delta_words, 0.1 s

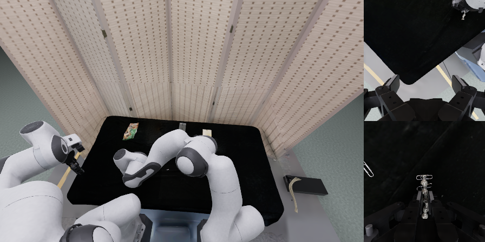R -279 1044 342, 11 99 -10, 69 -15 -71, 10. L -526 752 322, -1 100 -1, 73 0 -68, 85. Camera 1067, 2 76 65, 100 -2 0

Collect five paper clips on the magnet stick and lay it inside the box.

R up 8 close 10 L right 0 tipaway 0
